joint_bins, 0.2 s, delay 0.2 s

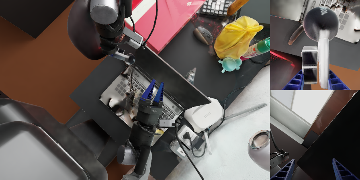R joints 16 -27 31 -121 -35 -16 -62, 370 -74 245, 90 38 19, 37 -48 -80, 62. L joints 72 159 73 -95 123 62 111, 354 142 185, -15 -19 -97, -90 -38 22, 36. Camera 255 -49 873, 6 3 -100, 68 -73 2

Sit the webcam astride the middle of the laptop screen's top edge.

114 124 141 128 164 146 89 153 128 128 128 128 128 128 128 0
